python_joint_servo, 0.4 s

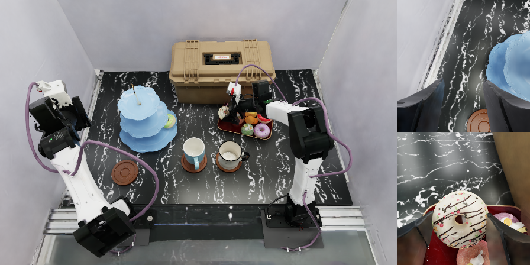R joints 15 115 71 0 -52 -38, 432 -82 75, 25 87 -43, 96 -26 3, 62. L joints 34 60 67 -38 14 8, 277 443 286, 84 27 -48, 31 -95 1, 49. Camera -184 20 947, 51 2 -86, -1 -100 -3
right.servo_j([0.255, 2.009, 1.239, -0.008, -0.903, -0.665])
right.gripper.move(0.062)
left.servo_j([0.598, 1.042, 1.165, -0.656, 0.249, 0.138])
left.gripper.move(0.049)

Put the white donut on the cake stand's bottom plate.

right.servo_j([0.253, 1.995, 1.285, -0.073, -0.909, -0.658])
right.gripper.move(0.054)
left.gripper.move(0.050)
